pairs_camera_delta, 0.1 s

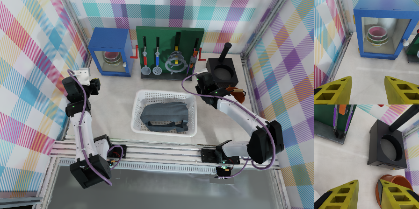R 270 -110 916, 24 -38 89, 88 -30 -37, 27. L -333 -122 842, -4 -61 79, 100 -3 2, 43. Camera 944, 0 -46 -89

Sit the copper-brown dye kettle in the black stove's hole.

R: position x=+38 y=+19 z=-13 rotation rx=-3.0 ry=+3.0 rz=+22.2 grip=+1 | L: position x=+0 y=+0 z=+0 grip=+1
